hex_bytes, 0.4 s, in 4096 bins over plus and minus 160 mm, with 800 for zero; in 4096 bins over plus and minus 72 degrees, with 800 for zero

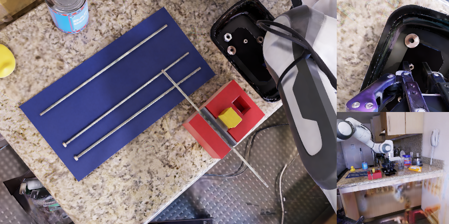R 365 685 200, 0 100 -2, -43 -2 -90, 22. Camera 708, 19 98 11, 98 -19 0

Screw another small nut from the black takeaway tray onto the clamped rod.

8047F9805800800800BF8
